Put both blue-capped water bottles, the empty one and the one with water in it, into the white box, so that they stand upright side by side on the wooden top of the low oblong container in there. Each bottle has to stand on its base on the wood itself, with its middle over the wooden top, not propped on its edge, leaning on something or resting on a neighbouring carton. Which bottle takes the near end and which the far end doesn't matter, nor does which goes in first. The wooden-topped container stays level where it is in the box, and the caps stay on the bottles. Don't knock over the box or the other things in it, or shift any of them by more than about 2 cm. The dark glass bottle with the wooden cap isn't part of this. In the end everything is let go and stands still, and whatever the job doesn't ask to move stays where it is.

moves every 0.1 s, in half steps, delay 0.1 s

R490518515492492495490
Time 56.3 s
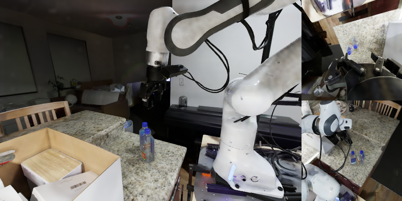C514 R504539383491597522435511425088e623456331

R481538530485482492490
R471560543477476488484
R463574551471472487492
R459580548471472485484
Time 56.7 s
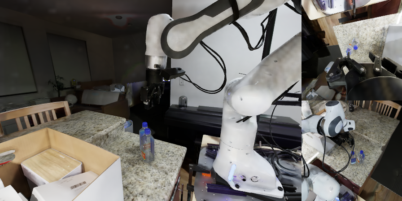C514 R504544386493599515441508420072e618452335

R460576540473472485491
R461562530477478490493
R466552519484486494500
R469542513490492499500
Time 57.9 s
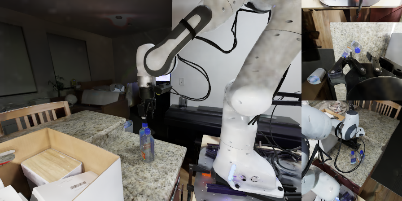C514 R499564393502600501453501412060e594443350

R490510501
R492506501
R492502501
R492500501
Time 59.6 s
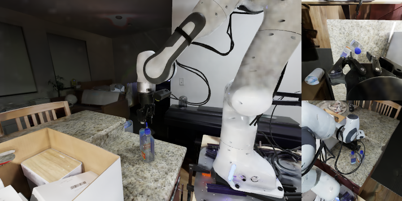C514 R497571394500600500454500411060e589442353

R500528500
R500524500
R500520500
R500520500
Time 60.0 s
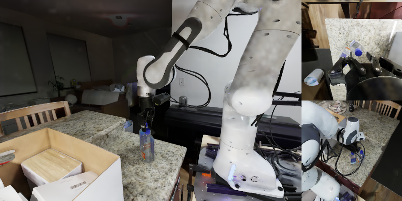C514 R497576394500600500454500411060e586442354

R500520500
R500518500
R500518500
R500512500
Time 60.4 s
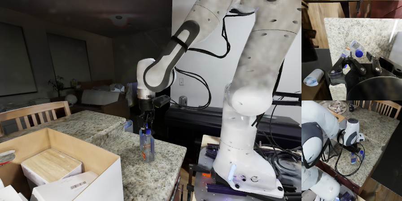C514 R497578394500600499454499411060e583442355

R500508500
hold
hold
hold
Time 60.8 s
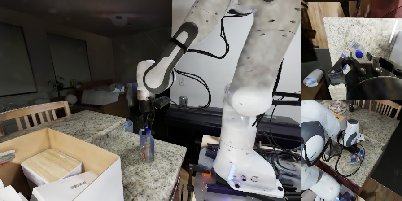C514 R497580394500600499454499411060e582442356

hold
R500500500502500500460
R500498500502500500460
R502498500500500500460
R502498498500500500460
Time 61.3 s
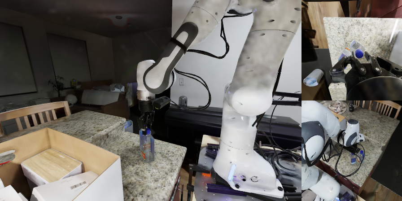C514 R497580394500600499454499411042e582442356

R502498500500500500462
R502498500500500500470
R498468498500500500470
R496438496500500500470
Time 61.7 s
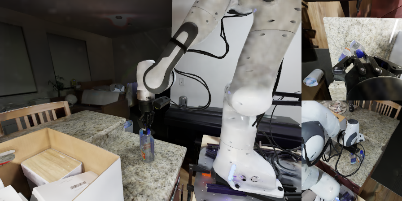C514 R497580394500600499454499411030e583442356

R481396488
R470358483
R450338473
R441334464
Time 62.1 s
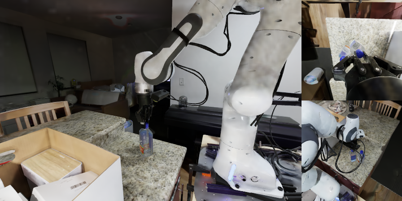C514 R494568393500600500455500411030e588442353

R432346455
R427360450
R424380452
R422394454496504496490
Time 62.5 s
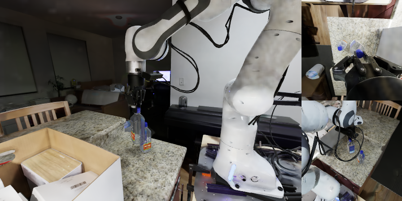C514 R486548388498600501456500410030e594443349

R424410458496504496490
R424422460494504495490
R423434462495504493490
R423438464495504493490
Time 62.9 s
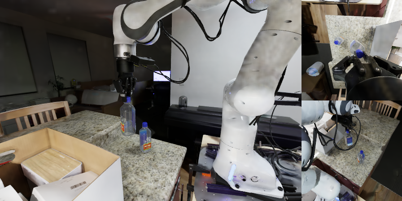C514 R474532381497600502456500410030e591443350

R419442464495504493490
R419442464497504494490
R417446463497504494490
R415446463497504494490
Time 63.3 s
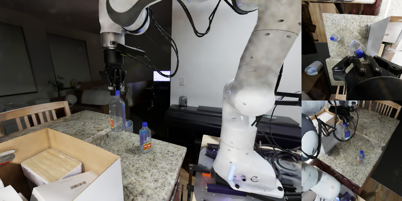C514 R464524375497600501456499410030e584442352

R415450465499504494490
R413454467499504494490
R411458469501504492490
R410460471503504492490
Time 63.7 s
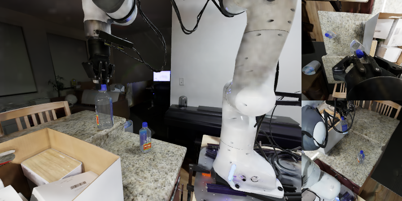C514 R453517369496600499457497410030e575443355

R408464471503504492490
R407466470503504492490
R405470470503504494490
R403474470503504494490
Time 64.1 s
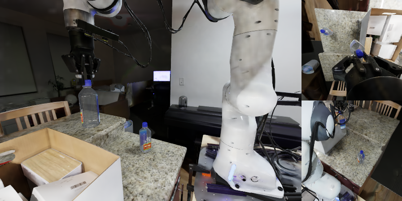C514 R441512362497600499457497410030e564445358

R403478470503506494490
R403482470503506494490
R401486470503506494490
R401488470503504494490
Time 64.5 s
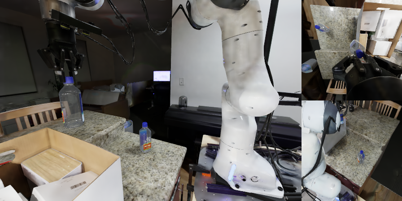C514 R429509356497600499457497410030e551450360

R400492472503504494490
R408496475503506494490
R421500482503506494490
R433502487502506496490
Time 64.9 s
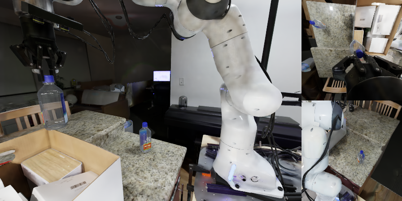C514 R417508350498600499458498409030e537459360

R443502490502506496490
R452500495502506496490
R460500496504508496490
R464502498504508498490
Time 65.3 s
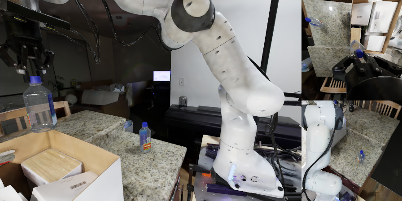C514 R410508347499600498458498409030e527468359

R472504501504508498490
R478504504504506498490
R479504504504506498490
R479504504506506499490
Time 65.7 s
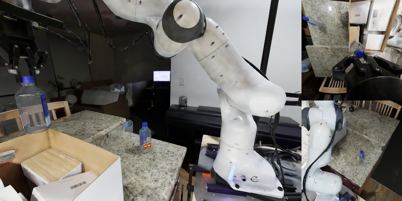C514 R407508345499600497458497409030e520475356

R479506504506506499490
R485508505506504499490
R491506507506504497490
R497504510506504497490
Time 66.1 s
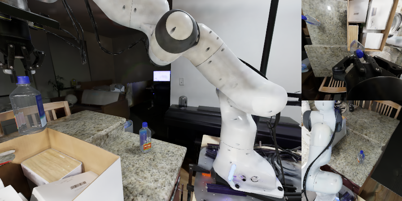C514 R404508344498600497457496410030e516482354

R501502512507504495490
R499498508504504496490
R497494506
R498492504
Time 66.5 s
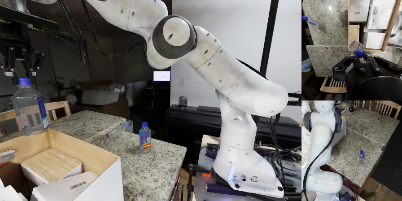C514 R404510345499600499456499410030e514485353

R500492504
R500494502
hold
hold
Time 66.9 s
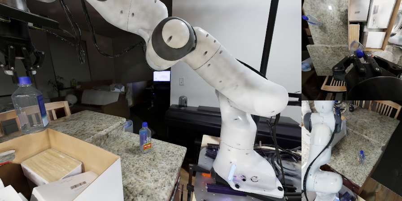C514 R404509345498600500456499410030e513486352

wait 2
R496524500500500500490
R490538499
R490542499
R498554500
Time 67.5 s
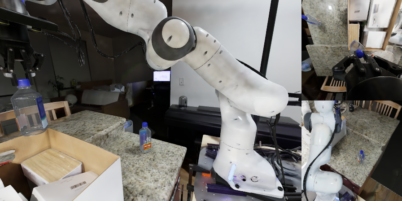C514 R402512345498600500455499411030e514485353

R510560499
R519566496
R525570494
R527552493
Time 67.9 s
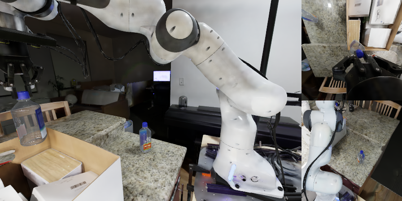C514 R399522346497600502455500410030e517480356

R529546493
R525538492
R523534490494500499490
R521526490494502499490
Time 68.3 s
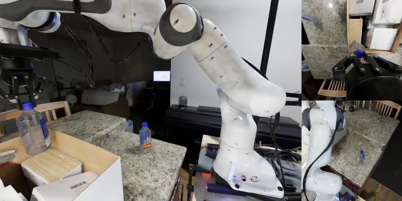C514 R400530346499600503456502410030e520476357

R519520488492502501490
R517516490492502501490
R515514489492500501490
R515512489494500501490
